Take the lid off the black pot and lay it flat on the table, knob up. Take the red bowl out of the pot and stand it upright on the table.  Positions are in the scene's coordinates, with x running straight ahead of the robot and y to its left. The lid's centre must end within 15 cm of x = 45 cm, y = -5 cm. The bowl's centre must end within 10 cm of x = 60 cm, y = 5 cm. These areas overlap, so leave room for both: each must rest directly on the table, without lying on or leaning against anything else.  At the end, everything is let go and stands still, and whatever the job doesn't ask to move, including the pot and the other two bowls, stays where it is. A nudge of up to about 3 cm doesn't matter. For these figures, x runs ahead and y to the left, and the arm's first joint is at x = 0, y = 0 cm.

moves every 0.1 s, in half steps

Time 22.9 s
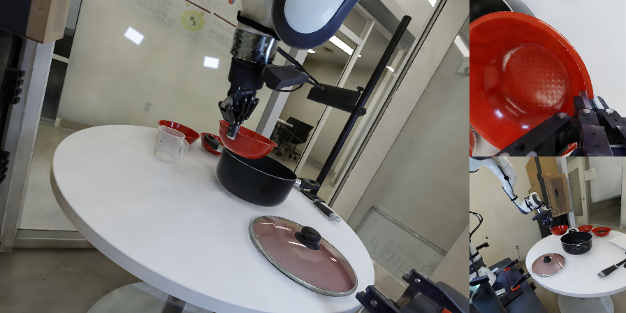C514 R504527397516595526449530419004e574395328

R439502357
R455540387
R470578415
R489612454
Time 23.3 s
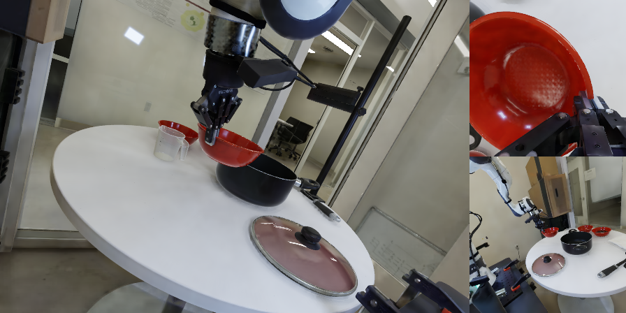C514 R495532379516595526449530419004e570396324

R498636484
R500636502
R496624514
R488596514
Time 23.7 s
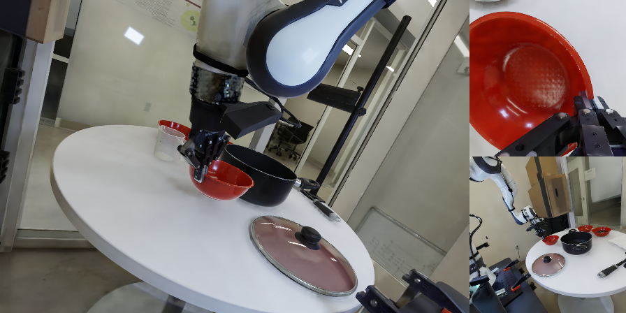C514 R498551376517595524449530419004e562404329

R484572512
R482548510502498506497
R484532508504498506497
R486518510
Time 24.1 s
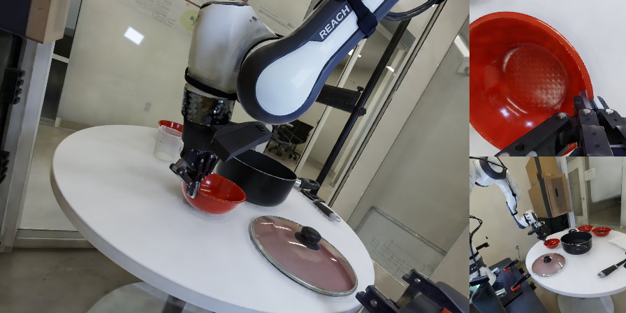C514 R497559377516596524449529419004e558410331

R488508508
R490504506
R490504506
R492504506
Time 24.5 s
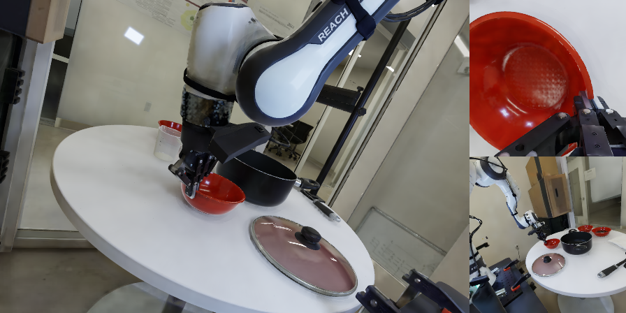C514 R496559377516595525449530419004e558410331

R492504506
R494504506
R496504504
R498504502
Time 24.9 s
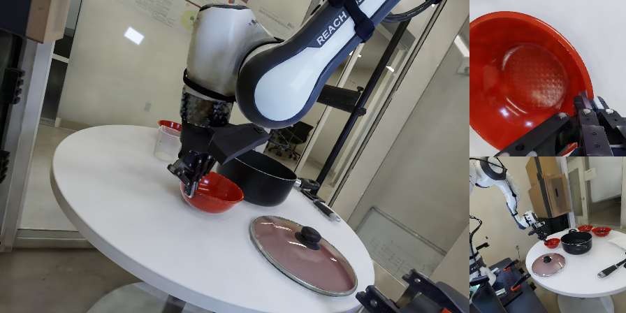C514 R495560378515595526449530419004e557410330

hold
hold
hold
R500502500498500500527
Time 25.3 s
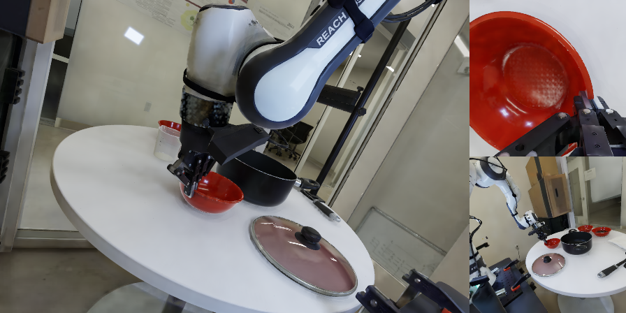C514 R495560378515595526449530419004e557410330

R500500500498500500527
R500500498498500500525
R500496498498500500516
R498476494498500500509
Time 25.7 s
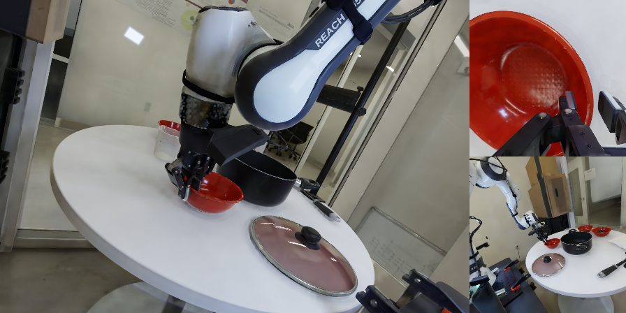C514 R495560378514595526449530419030e557410330

R496456488
R491420478498500498520
R491386468498500498518
R495358460498502496540
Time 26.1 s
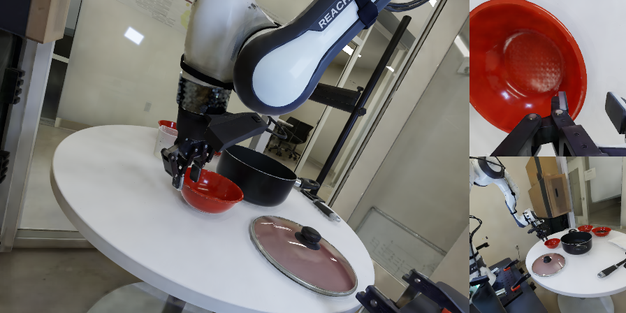C514 R491553377513595528448530420048e559407328

R503342454496502494534
R515362454494500494536
R525390457494498494526
R533432465494498494517
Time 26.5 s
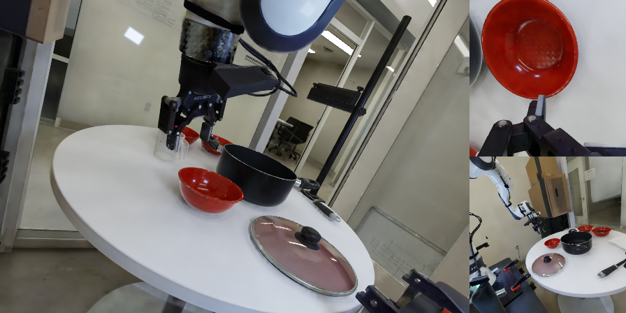C514 R487534374512595529447531421084e565399323

R537464471492498492508
R535484475492500492500
R533488477492500492500
R530488479492498492500
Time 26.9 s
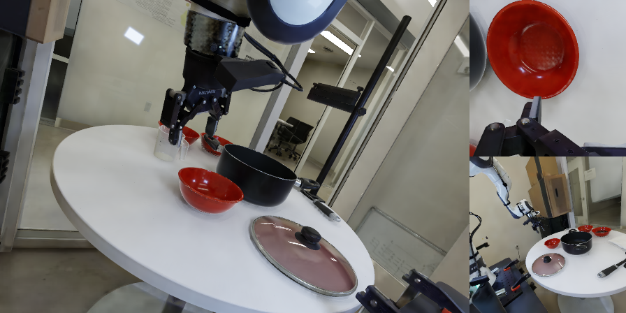C514 R488533373513595528448531421088e567397322

R528486479492498494500
R522484483494498496500
R516486488
R510490494
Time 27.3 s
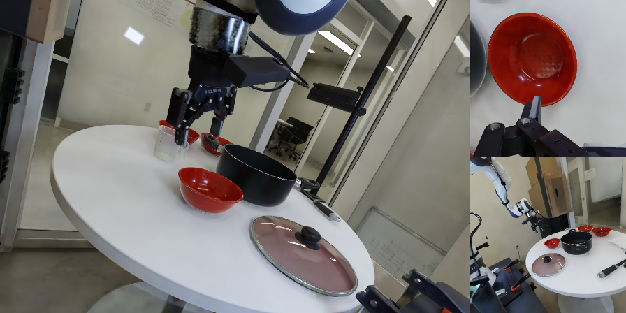C514 R491531371515596526449530419088e569395322

R506496496
hold
R498504502
R496504502
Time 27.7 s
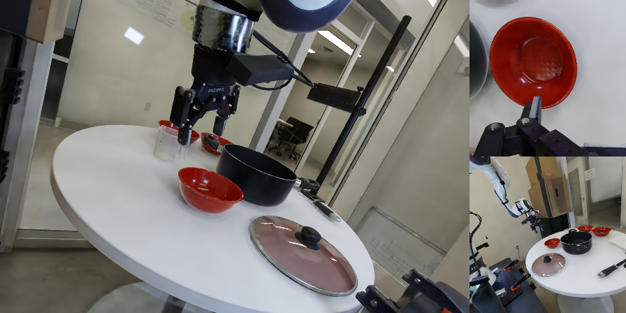C514 R492531370515596526449529419088e570395321

R494504502
R494504502
R494504502
R494504502
R494504502
R494504502
R494504502
R494504502
R494504502
R494502502
R494502502
R496502502
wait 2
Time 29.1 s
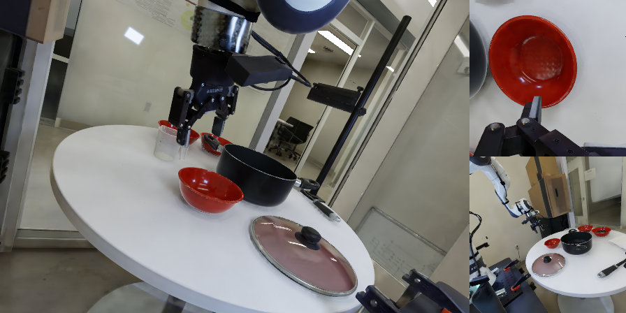C514 R491531371515596525449529419088e569395321

hold
hold
hold
hold
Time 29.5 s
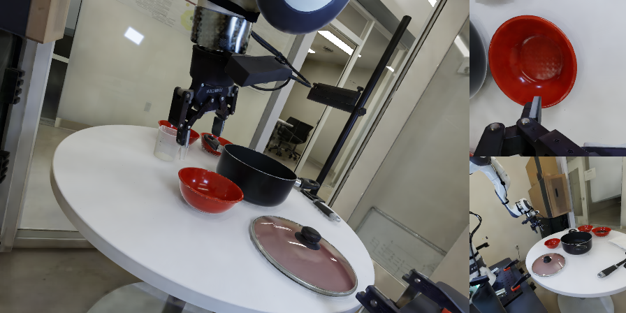C514 R491531371515596525449529419088e569395321

done
